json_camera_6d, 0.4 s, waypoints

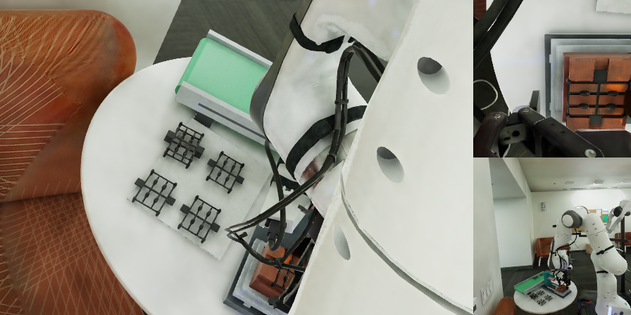R 69 161 823, -40 61 68, 30 -62 73, 86. Camera 702, 40 -60 -69
{"arm": {"position": [0.069, 0.161, 0.823], "rotation": [-0.864, -0.498, -0.067, 0.298, -0.615, 0.730], "gripper": 0.086}}

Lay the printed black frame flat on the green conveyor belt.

{"arm": {"position": [0.075, 0.152, 0.836], "rotation": [-0.866, -0.496, -0.062, 0.305, -0.623, 0.720], "gripper": 0.085}}
